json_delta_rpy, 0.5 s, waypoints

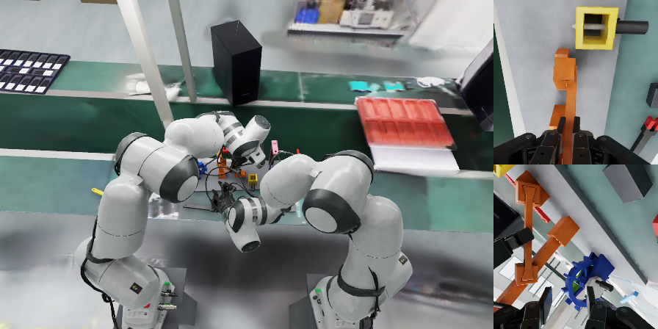R 400 128 130, 82 42 -39, -58 57 -58, 43. L 513 74 99, -4 33 -94, -100 -8 1, 12. Camera -132 6 1185, 53 0 -85, 4 -100 2

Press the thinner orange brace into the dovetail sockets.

{"right": {"position": {"x": 0.1, "y": 0.0, "z": 0.0}}, "left": {"position": {"x": 2.3, "y": 1.8, "z": 1.2}, "rotation": {"roll": 0.1, "pitch": -0.6, "yaw": 0.3}, "grip": 0.38}}
